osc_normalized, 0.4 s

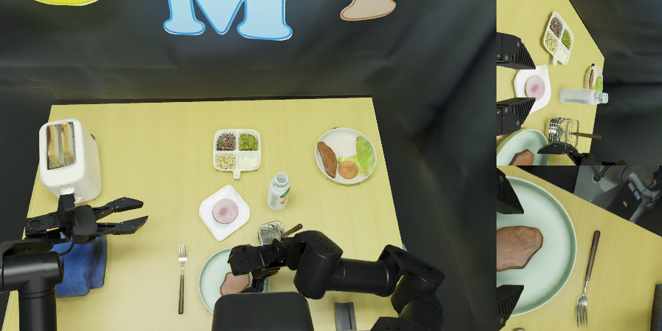R 240 39 72, -15 50 -85, 97 25 -2, 88. L 394 284 217, 34 -84 -42, -93 -38 0, 37. Camera 47 22 1205, 43 -3 -90, -4 -100 1

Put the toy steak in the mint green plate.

[0.039, -0.032, 0.230, 0.000, 0.001, 0.001, -0.64, 0.000, 0.000, 0.000, 0.000, 0.000, 0.000, 0.29]
